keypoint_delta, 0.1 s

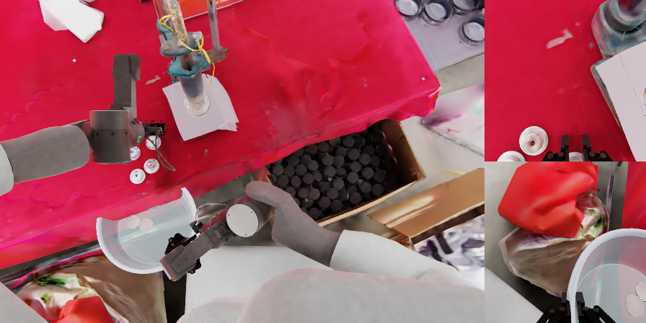R -163 933 39, -69 64 -35, -56 -15 82, 6. L -201 859 333, 9 91 42, 100 -9 -2, 14. Camera 879, 0 96 28, 100 0 0

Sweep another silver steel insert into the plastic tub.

R500500500497499505503501495 L501500485494503499503501498
